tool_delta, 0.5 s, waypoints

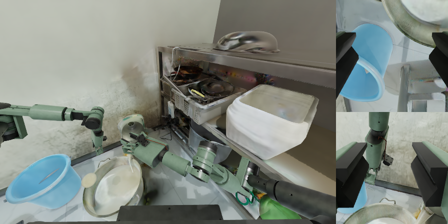R -187 381 332, -82 16 55, 57 7 82, 35. L -479 610 438, -39 92 0, 63 26 -73, 56. Base. Camera 1123, -1 58 81, 100 2 0

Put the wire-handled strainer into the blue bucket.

R500500500500500500502 L509500495501503500502 B501496498
